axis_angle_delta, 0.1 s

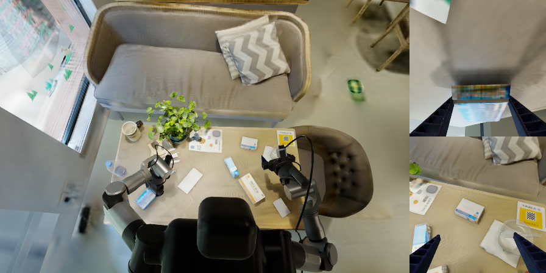R 436 -320 242, 77 21 -60, 28 -96 2, 103. L 255 346 24, -31 27 -91, -66 -75 0, 75. Camera 69 32 1355, 38 1 -92, 3 -100 0

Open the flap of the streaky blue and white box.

left position: -0.1 0.0 0.1; rotation: -0.67 -0.74 0.00 6.6; gripper: 7.1
